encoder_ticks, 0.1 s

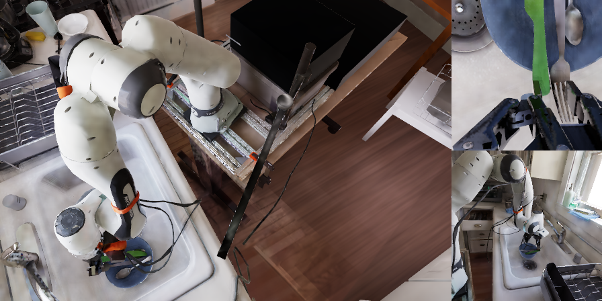R joints 13 40 -1 -119 -4 173 49, 616 134 -77, 24 3 -97, 51 85 15, 32. Camera 358 475 918, -30 -31 -90, -72 70 0
2201,2509,2034,699,2001,4019,2611,32

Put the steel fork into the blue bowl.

2198,2504,2036,693,2001,4016,2609,32
